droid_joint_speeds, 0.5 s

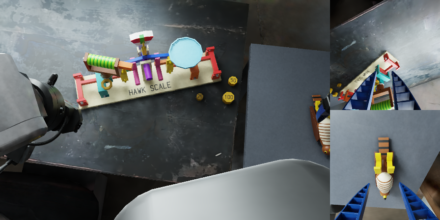R joints -55 -94 84 -98 -99 55 -66, 240 -441 69, -12 2 -99, -18 -98 0, 59. L joints -76 69 -74 -121 -110 -71 60, 381 174 163, 26 -2 -97, 67 73 16, 31. Camera 126 7 869, 28 -7 -96, -23 -97 0

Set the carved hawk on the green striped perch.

[0.07, 0.10, 0.05, 0.05, 0.10, -0.15, 0.04, 0.42, 0.00, 0.00, 0.00, 0.00, 0.00, 0.00, 0.00, 0.70]
